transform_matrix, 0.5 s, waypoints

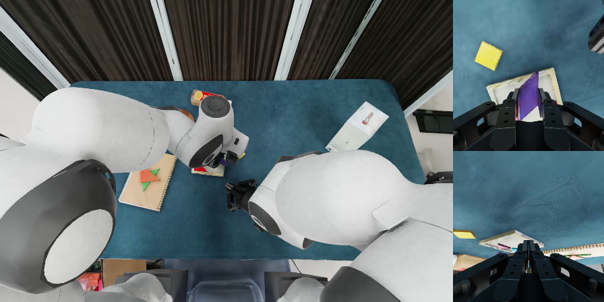R 335 -12 59, 51 57 -64, -75 67 0, 1. L 442 28 62, 2 1 -100, -92 38 -1, 23. Camera 111 -9 867, 41 2 -91, 2 -100 -1
right matrix: -0.426 -0.747 0.511 0.335 -0.479 0.665 0.573 -0.012 -0.768 -0.001 -0.641 0.059; gripper: 0.001
left matrix: -0.381 -0.924 0.017 0.442 -0.924 0.382 0.008 0.028 -0.013 -0.012 -1.000 0.062; gripper: 0.023

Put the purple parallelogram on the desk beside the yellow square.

right matrix: -0.424 -0.748 0.510 0.335 -0.480 0.664 0.574 -0.012 -0.768 -0.001 -0.640 0.059; gripper: 0.000
left matrix: -0.726 -0.688 0.001 0.429 -0.688 0.726 -0.004 -0.027 0.002 -0.003 -1.000 0.049; gripper: 0.000
